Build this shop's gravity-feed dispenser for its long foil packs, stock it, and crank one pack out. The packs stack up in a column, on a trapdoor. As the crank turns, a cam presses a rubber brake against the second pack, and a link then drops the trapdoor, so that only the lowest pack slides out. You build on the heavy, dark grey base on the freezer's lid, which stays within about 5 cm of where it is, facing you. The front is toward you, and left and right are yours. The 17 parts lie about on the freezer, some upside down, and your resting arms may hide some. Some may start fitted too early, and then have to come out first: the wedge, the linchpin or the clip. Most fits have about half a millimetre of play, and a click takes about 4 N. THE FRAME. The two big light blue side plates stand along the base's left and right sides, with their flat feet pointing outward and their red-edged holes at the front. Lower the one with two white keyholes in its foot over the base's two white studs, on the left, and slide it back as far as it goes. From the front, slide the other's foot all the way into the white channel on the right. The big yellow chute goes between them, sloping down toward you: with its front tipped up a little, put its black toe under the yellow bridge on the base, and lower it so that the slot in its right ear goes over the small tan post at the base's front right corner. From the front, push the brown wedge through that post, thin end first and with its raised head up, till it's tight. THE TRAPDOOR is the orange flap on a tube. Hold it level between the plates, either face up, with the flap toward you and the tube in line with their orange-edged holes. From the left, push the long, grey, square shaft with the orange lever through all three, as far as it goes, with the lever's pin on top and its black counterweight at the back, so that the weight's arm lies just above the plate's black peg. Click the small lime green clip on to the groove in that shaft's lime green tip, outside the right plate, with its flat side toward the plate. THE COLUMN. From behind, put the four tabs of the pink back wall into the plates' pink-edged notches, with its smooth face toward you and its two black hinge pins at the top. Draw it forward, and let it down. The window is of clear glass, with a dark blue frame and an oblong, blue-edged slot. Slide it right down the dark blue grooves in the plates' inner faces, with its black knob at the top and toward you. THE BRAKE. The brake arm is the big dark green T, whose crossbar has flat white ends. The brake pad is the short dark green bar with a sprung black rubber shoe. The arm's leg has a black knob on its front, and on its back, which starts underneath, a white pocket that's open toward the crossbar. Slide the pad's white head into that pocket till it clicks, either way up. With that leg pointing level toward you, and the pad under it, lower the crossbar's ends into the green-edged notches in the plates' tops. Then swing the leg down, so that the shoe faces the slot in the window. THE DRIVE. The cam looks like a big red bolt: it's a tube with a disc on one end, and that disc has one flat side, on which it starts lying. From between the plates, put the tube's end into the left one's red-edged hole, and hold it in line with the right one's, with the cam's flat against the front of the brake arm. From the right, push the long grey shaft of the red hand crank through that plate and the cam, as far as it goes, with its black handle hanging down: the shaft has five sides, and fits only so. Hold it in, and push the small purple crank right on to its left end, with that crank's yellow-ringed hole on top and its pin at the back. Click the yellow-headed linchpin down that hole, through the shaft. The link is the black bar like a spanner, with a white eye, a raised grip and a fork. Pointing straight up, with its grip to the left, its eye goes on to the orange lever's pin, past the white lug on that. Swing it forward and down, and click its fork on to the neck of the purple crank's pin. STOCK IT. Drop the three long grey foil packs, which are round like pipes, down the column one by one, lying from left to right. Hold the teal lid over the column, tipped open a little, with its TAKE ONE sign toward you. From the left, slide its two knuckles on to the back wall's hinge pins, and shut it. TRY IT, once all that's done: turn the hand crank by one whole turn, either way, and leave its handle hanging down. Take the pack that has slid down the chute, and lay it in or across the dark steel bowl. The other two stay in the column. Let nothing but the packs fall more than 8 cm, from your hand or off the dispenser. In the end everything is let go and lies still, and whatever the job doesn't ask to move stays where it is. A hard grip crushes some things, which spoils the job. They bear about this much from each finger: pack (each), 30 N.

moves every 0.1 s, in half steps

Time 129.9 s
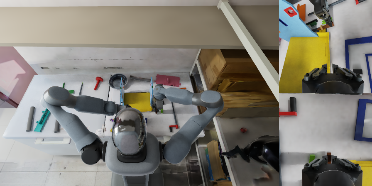C556 R533791393500600497400500498012e601676350 L486783392552579533500539408016e384660349

R500498518
R499498520
R499498520
R500500500500500500490
